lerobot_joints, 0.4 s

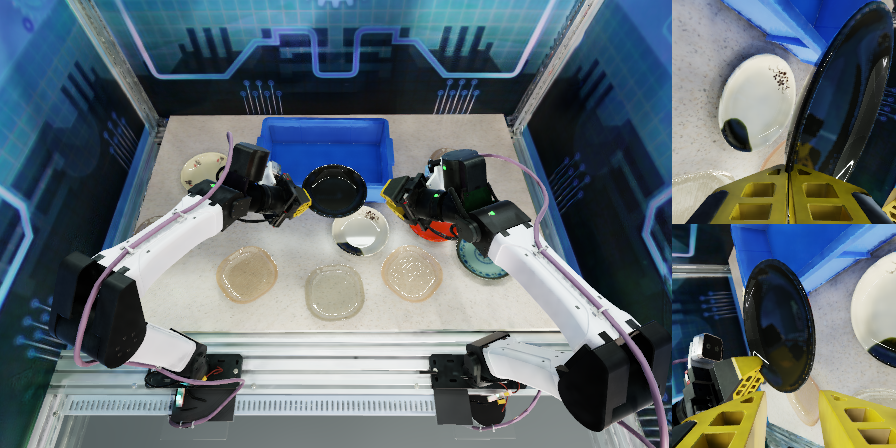R joints 22 69 56 -23 -26 65, 305 -107 228, 51 67 -54, -23 -50 -83, 29. L joints -25 86 62 -23 27 -66, 327 66 172, 35 -66 -66, 33 -58 75, 3. Camera -113 0 846, 50 0 -87, 0 -100 0
{"right_j1.pos": 21.6, "right_j2.pos": 69.4, "right_j3.pos": 55.5, "right_j4.pos": -23.3, "right_j5.pos": -25.8, "right_j6.pos": 64.7, "right_grip.pos": 30, "left_j1.pos": -25.0, "left_j2.pos": 85.9, "left_j3.pos": 62.0, "left_j4.pos": -23.3, "left_j5.pos": 27.4, "left_j6.pos": -65.5, "left_grip.pos": 3}

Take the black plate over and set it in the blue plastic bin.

{"right_j1.pos": 21.9, "right_j2.pos": 71.2, "right_j3.pos": 56.0, "right_j4.pos": -22.9, "right_j5.pos": -26.3, "right_j6.pos": 64.6, "right_grip.pos": 29, "left_j1.pos": -25.0, "left_j2.pos": 85.4, "left_j3.pos": 62.0, "left_j4.pos": -23.5, "left_j5.pos": 27.5, "left_j6.pos": -65.5, "left_grip.pos": 0}
